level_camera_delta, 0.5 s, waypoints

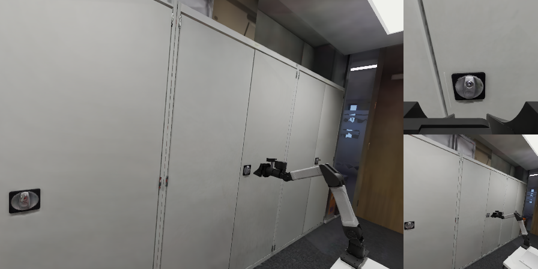R 472 374 1302, -56 4 83, 83 6 56, 55. Camera 619, 1 8 100, 100 -10 0

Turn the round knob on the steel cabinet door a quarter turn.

R501486494501500501499
